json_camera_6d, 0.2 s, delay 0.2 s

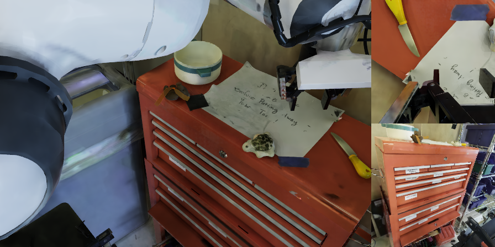R 240 -38 662, 10 61 79, -100 4 9, 55. Camera 532, 0 -72 -70
{"arm": {"position": [0.240, -0.038, 0.662], "rotation": [-0.026, 0.790, -0.613, -0.995, 0.038, 0.092], "gripper": 0.055}}

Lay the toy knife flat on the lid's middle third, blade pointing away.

{"arm": {"position": [0.288, -0.002, 0.638], "rotation": [0.110, 0.763, -0.637, -0.986, 0.162, 0.024], "gripper": 0.055}}
